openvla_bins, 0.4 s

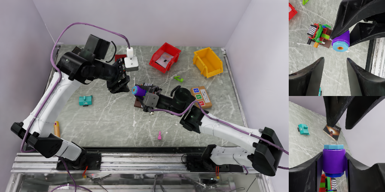R -24 -19 787, -92 -35 16, 31 -92 -22, 40. L -68 -46 750, 75 18 64, 16 89 -44, 44. Camera 953, 3 -52 -85

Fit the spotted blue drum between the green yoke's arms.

128 128 128 128 128 128 0 122 127 138 96 119 80 88
